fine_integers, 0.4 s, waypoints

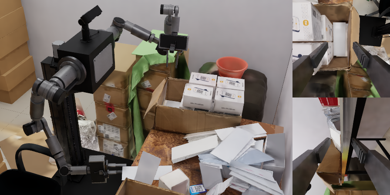R 322 -301 3, 92 38 1, 1 1 -100, 40. L 408 226 353, 3 -27 -96, -100 -9 -1, 48. Camera 872 -1473 1331, -28 78 -56, 94 34 0
32177,-30116,258,-13580,9132,-9115,4017,40767,22559,35338,21756,-19819,3089,4754

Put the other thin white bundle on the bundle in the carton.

32604,-29972,283,-13558,9156,-9080,4002,40836,22401,35439,21776,-19803,3122,4813
